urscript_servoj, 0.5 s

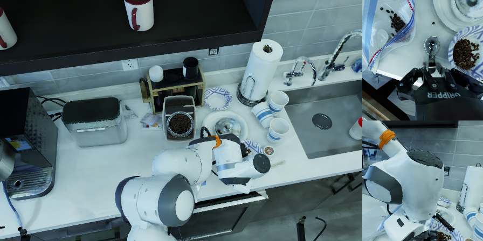R joints -115 -34 103 -140 76 133 69, 486 -91 17, 23 20 -95, 66 -76 0, 41. Camera -53 21 1251, 53 11 -84, 21 -98 0
servoj([-2.0127, -0.5879, 1.7901, -2.4492, 1.3270, 2.3168, 1.2000])
rq_move(137)

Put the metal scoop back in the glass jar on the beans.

servoj([-2.0127, -0.5917, 1.7904, -2.4475, 1.3275, 2.3169, 1.2000])
rq_move(252)
